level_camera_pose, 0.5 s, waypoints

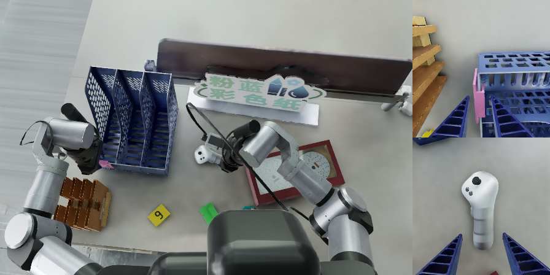R 50 1187 343, -40 90 14, 35 1 94, 55. L -352 1159 317, -1 100 0, 12 0 99, 31. Camera 1255, 0 94 33, 100 0 0
R512797336460590514535501594055 L412790329499600500512500599031

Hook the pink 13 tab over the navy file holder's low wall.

R512797336460590514535501594056 L412790329500600500512500599008
